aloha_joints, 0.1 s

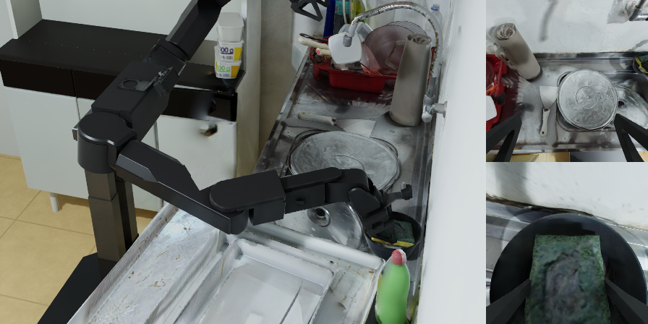R joints -80 13 74 -47 -72 -19 58, 834 -112 59, 57 13 -81, 21 -98 -1, 67. L joints 149 -56 -110 100 105 40 -77, 550 331 429, 71 0 -70, 0 -100 0, 99. Torso joints 100. Base. Camera 833 -1434 1181, -23 78 -58, 96 28 0
[2.606, -0.982, -1.923, 1.738, 1.825, 0.705, -1.348, 0.99, -1.398, 0.230, 1.284, -0.814, -1.264, -0.337, 1.007, 0.67, 0.100, 0.000, 0.000, 0.000]

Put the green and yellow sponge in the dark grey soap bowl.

[2.608, -0.981, -1.926, 1.738, 1.827, 0.705, -1.347, 0.99, -1.388, 0.228, 1.287, -0.810, -1.264, -0.336, 1.006, 0.78, 0.100, 0.000, 0.000, 0.000]
